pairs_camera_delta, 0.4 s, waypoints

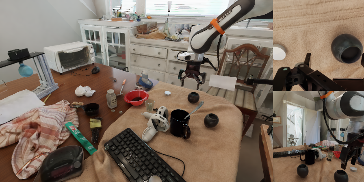R 320 -18 858, -2 93 38, 80 24 -55, 88. Camera 503, 0 -86 -51

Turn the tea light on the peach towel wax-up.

position x=-115 y=-9 z=+33 rotation rx=+27.4 ry=+15.6 rz=-14.6 grip=-22
